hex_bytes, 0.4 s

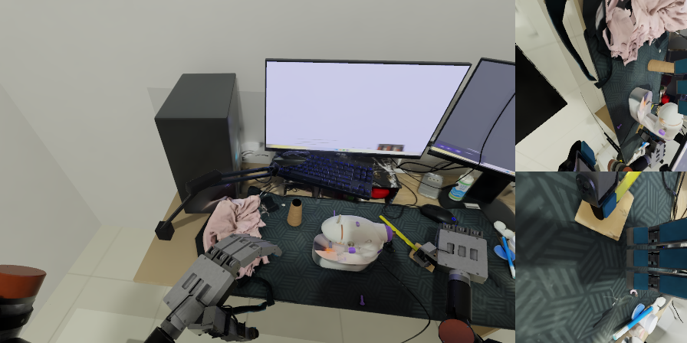R 552 723 410, 24 96 12, -86 27 -44, 31, tips -99 -65 136, -98 -109 134, -71 -124 130, -46 -140 127. L -22 589 216, 42 91 0, 10 -5 99, 145, tips -105 36 147, -158 206 126, -127 222 126, -95 235 127. Base. Camera 743, -1 66 75, 100 1 0

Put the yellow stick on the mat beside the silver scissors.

86881C81C800800800C297DB7E87EF80080080080080080080080080080080080080080080000E800800800800800800800800800800800800800800803
